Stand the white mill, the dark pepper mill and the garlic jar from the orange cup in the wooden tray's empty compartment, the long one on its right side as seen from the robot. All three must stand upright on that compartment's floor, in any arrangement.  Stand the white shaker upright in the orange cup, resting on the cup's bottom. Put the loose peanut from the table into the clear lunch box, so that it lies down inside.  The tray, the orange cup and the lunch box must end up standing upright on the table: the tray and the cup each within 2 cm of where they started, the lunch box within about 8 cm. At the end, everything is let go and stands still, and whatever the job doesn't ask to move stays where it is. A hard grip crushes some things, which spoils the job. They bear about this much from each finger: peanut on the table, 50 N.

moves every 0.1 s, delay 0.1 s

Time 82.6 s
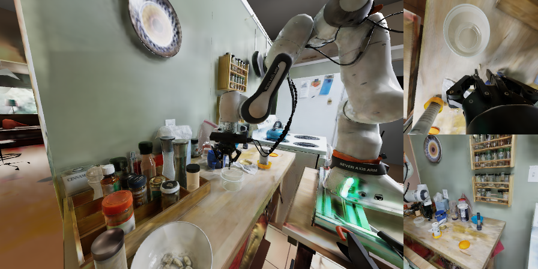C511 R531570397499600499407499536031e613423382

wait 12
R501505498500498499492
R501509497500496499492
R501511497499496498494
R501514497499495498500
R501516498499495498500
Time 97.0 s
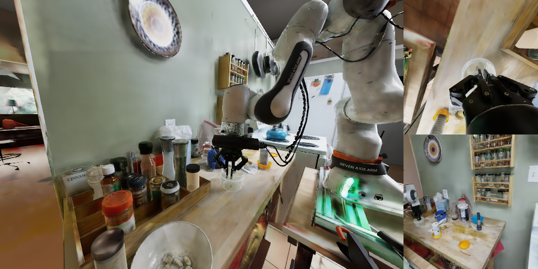C511 R529566372498600500405498530013e615421374

R511434500499498498540
R512435500499498498540
R513443499499498498540
R512450498498498498540
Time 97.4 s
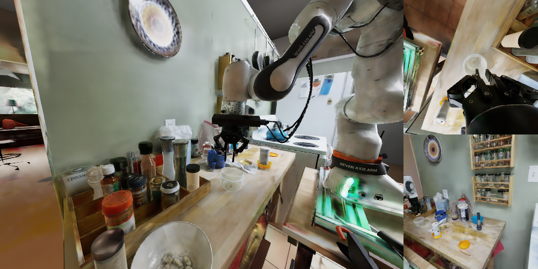C511 R528546373498600501405498530035e628416368

R512467497498498498540
R511481496497498498540
R511492496497498497534
R510497496497498497524
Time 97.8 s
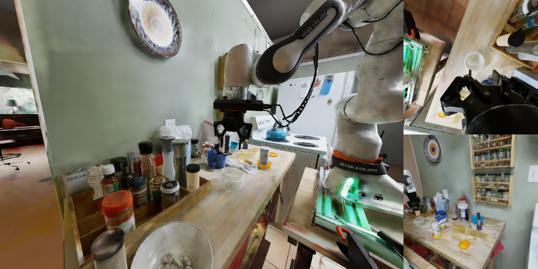C511 R529538373497600502404497529068e635415365

R509498496497499497515
R509498496497499497505
R507498497498499498500
R504497499
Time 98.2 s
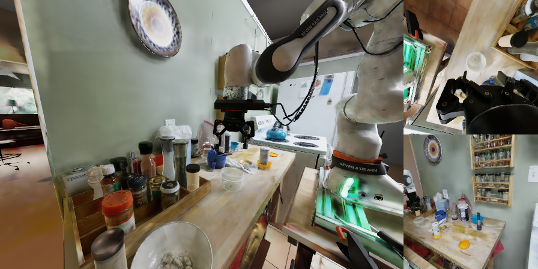C511 R531538372500600500404500529088e635415364

R502497500
R501498500
hold
hold
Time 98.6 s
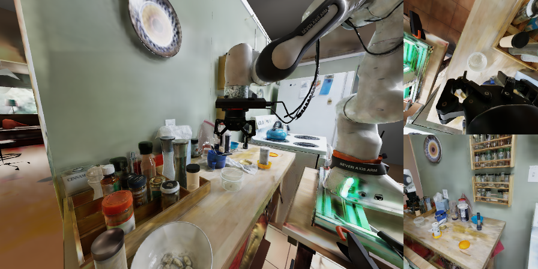C511 R531537372500600499404500528088e636415364

hold
hold
hold
hold
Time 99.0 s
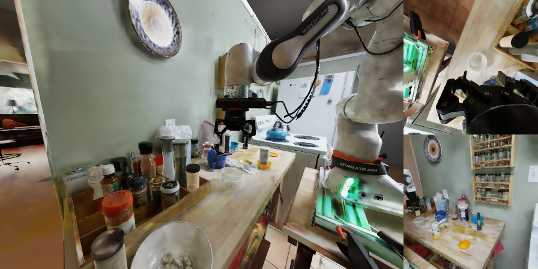C511 R531537372500600500404500528088e636415364

hold
hold
hold
hold
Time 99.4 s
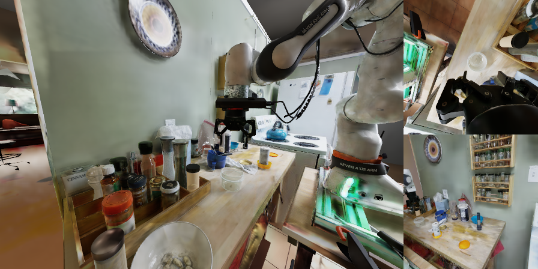C511 R531537372500600500404500528088e636415364

hold
hold
hold
hold
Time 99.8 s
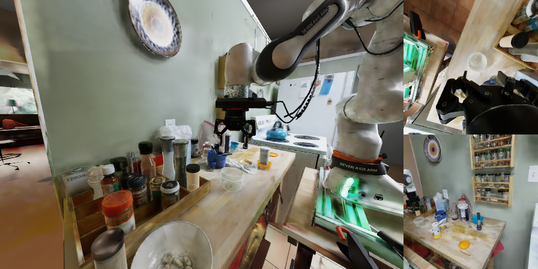C511 R531537372500600499404500528088e636415364

done
